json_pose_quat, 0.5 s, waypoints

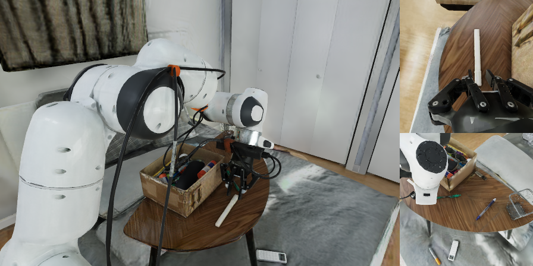R 512 -69 33, -47 -3 -88, -6 100 -1, 37. Camera -49 -351 583, 72 53 -45, 57 -82 -5
{"arm": {"position": [0.512, -0.069, 0.033], "rotation": [0.245, 0.026, -0.969, 0.009], "gripper": 0.037}}

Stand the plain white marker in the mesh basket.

{"arm": {"position": [0.510, -0.069, 0.015], "rotation": [0.245, 0.023, -0.969, 0.008], "gripper": 0.038}}
